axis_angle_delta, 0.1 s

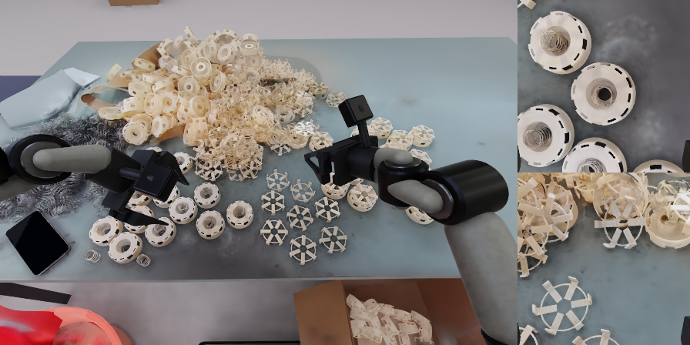R 537 -139 158, 69 44 -58, 47 -88 -11, 75. L 428 154 161, -2 -51 -86, -91 36 -19, 77. Camera 228 0 538, 57 -1 -82, -2 -100 0

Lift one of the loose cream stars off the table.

right position: 2.2 4.5 -2.7; rotation: -0.54 0.80 0.26 14.3; gripper: 7.6
left position: 1.0 -0.4 -0.5; rotation: -0.82 0.01 -0.57 4.3; gripper: 7.7
